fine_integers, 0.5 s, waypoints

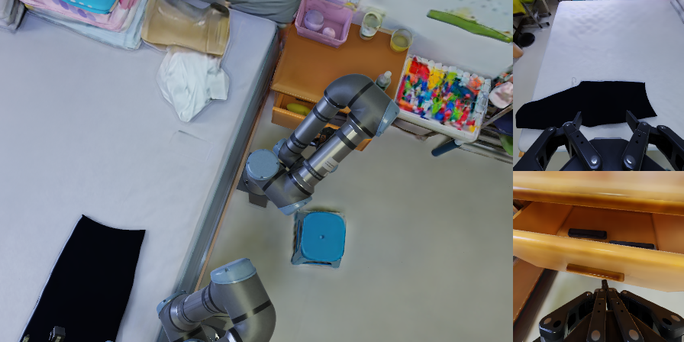R -190 -616 -123, 12 -55 -82, -98 -22 0, 0. L 382 410 416, 48 0 -88, -1 -100 0, 88. Camera -100 10 1718, 7 -21 -98, -94 -33 0
-18982,-61635,-12278,20992,-16799,6493,18,38151,40962,41581,30405,-114,7783,8758

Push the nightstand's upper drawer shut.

-18573,-69632,-12330,18974,-18491,5931,4,38151,40963,41584,30406,-114,7783,8760
